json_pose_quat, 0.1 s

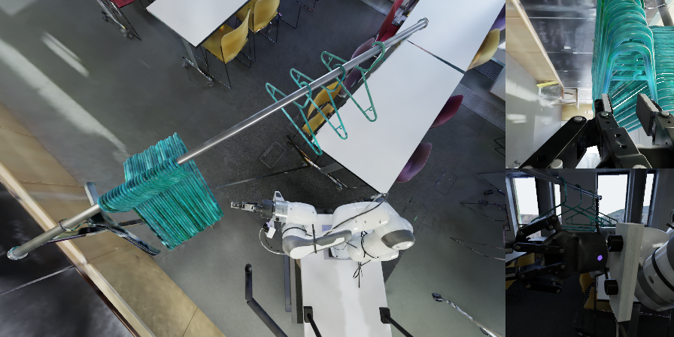R 743 -252 650, 99 -12 2, -2 2 100, 30. Camera 665 -274 1329, 0 -19 -98, -100 -1 0
{"arm": {"position": [0.743, -0.252, 0.650], "rotation": [0.538, 0.522, 0.468, 0.469], "gripper": 0.030}}

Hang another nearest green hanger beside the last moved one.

{"arm": {"position": [0.750, -0.262, 0.646], "rotation": [0.532, 0.533, 0.465, 0.465]}}
